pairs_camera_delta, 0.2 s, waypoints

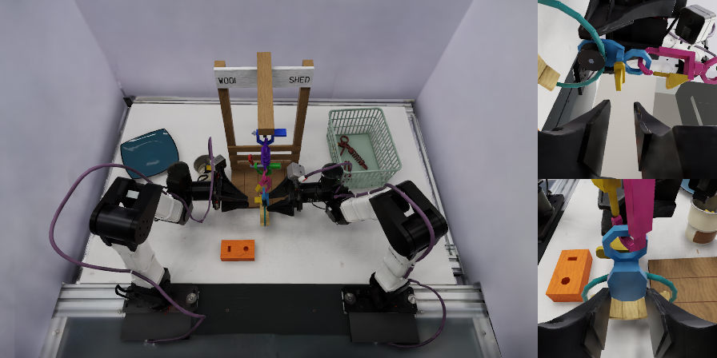R 6 65 935, -100 7 6, -2 -83 55, 33. L -70 58 898, 100 -3 7, 4 -63 -78, 23. Camera 956, 1 -51 -86

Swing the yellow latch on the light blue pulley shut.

R: position x=+2 y=-2 z=+2 rotation rx=+0.1 ry=+0.2 rz=+0.3 grip=-33 | L: position x=+0 y=+0 z=+0 grip=+1
